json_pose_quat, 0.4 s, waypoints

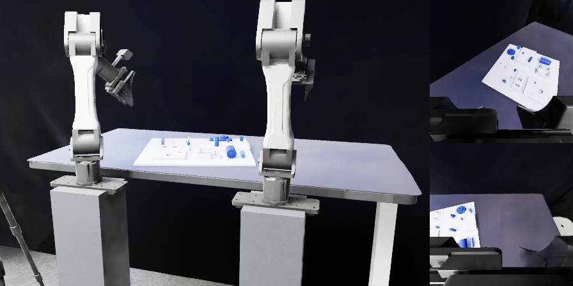R 342 -254 215, 73 -3 -68, -3 -100 1, 74. L 388 334 171, 52 -55 -65, -71 -70 2, 74. Camera -881 -338 343, 94 25 -22, 26 -97 0
{"right": {"position": [0.342, -0.254, 0.215], "rotation": [0.010, 0.917, -0.011, 0.398], "gripper": 0.074}, "left": {"position": [0.388, 0.334, 0.171], "rotation": [0.169, 0.839, -0.348, 0.382], "gripper": 0.074}}

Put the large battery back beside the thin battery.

{"right": {"position": [0.340, -0.255, 0.222], "rotation": [0.008, 0.913, -0.003, 0.407]}}
